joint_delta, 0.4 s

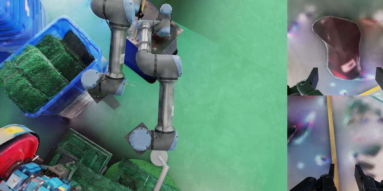R joints -232 -141 -86 -46 94 187, -611 -560 586, 8 -2 -100, 50 -86 5, 35. L joints 138 -159 -48 -56 97 133, -663 -352 605, 1 -16 -99, 100 7 0, 88. Camera -30 224 1959, -14 -16 -98, -76 64 0

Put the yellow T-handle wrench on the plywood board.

R508581296586560667501 L477594376537528491500
